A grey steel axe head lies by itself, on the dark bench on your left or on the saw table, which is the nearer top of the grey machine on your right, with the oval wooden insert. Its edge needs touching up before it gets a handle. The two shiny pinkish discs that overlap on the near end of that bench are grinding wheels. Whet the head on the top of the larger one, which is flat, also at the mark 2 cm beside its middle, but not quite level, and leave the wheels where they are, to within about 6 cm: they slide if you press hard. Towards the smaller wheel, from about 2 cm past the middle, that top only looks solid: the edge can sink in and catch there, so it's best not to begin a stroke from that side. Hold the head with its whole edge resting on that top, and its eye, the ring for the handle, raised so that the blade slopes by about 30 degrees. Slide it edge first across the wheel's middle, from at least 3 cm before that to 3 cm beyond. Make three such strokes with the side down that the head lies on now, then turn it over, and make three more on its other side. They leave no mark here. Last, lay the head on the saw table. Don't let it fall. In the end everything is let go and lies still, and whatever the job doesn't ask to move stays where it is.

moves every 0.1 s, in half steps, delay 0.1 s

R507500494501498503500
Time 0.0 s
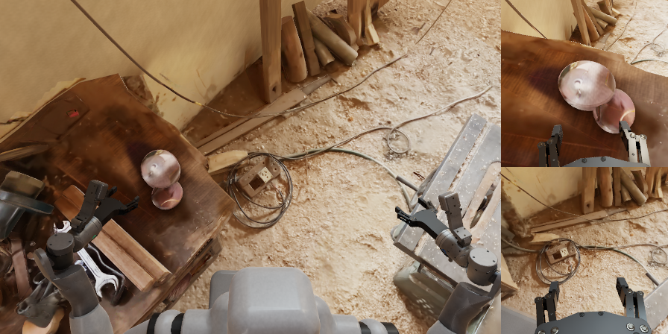C569 R621762323470558576594502535072e617763207 L407764330534557575592497461073e405767217

R513502490
R543508465505494510500
R567512442508488518500e506464451
R597524426505494521500e512452447
R608532415502494516500
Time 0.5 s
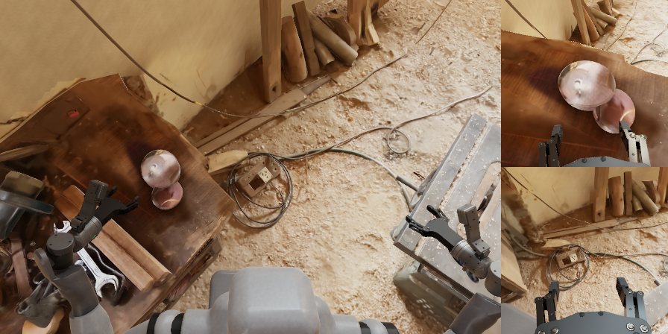C569 R632764312457550576589509544072e619756201 L407764330534557575592497461073e405767217

R609534411501498513500
R612542410495504509500e538376452
R608548409492508503500
R609556407488510498500
R606556408490514494500e523418500
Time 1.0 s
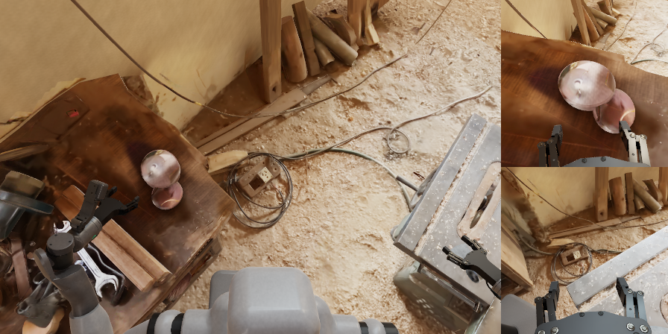C569 R657770293455544577589514544072e625736192 L407764330534557575592497461073e405767217

R607564406485518490500
R604562407484526487500
R603564411481528482500
R585552425488526482500e488522487
R568542440489524483500e485526483
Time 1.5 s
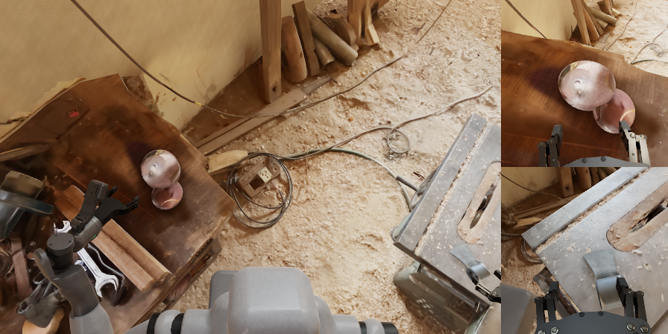C569 R685787268479560577597506522072e628725192 L407764330534557575592497461073e405767217

R541516473497516490500
R517504489500506496500
R505502498
hold
hold
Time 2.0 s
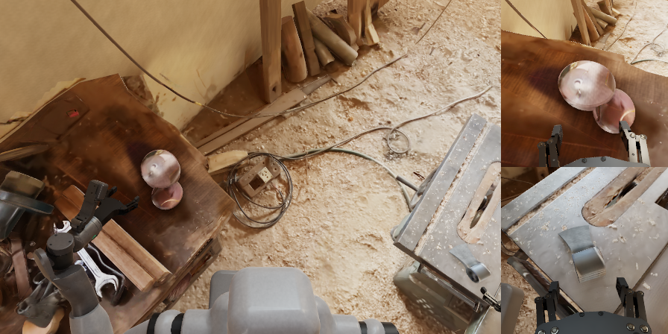C569 R691789265488562577599501515072e626728190 L407764330534557575592497461073e405767217

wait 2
R498504510
R497510518
R493524536
R491534552
R487538557
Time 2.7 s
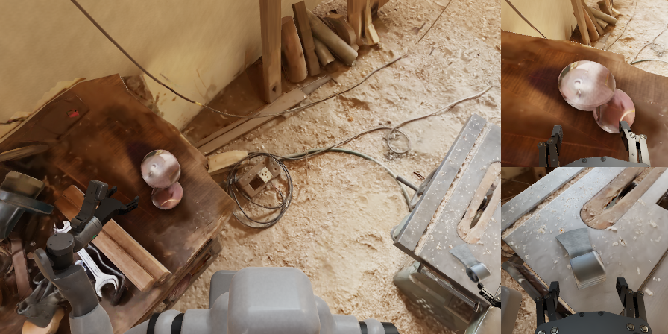C569 R690794271488562578599500514072e627729192 L407764330534557575592497461073e405767217

R487540555
R490530541
R493520529
R497510514500498500460
R499504504500498500460
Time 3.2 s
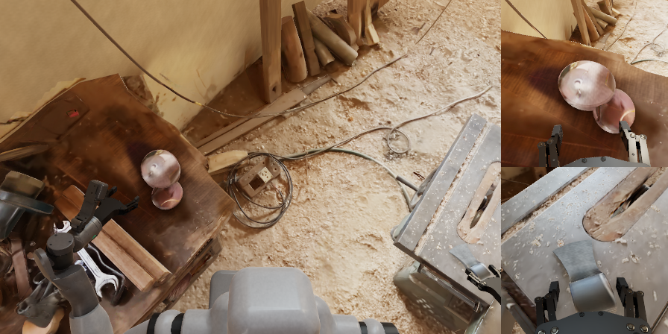C569 R688800280487562578599501516059e629732196 L407764330534557575592497461073e405767217

R502500501498500499460
R500502500498500499460
R500502500500500500460
R500502500500500500460
hold
